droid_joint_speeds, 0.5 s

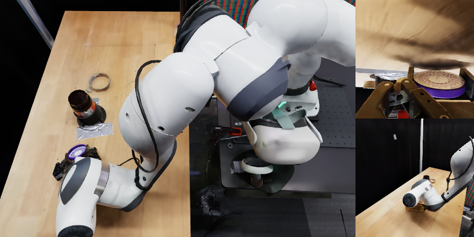R joints 41 63 -8 -73 -54 114 130, 672 249 14, 41 -71 -57, 87 50 0, 66. Camera 320 480 745, 3 -46 -89, -100 -7 0

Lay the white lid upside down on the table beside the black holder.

[0.00, 0.00, 0.00, 0.00, 0.00, 0.00, 0.00, 0.70]
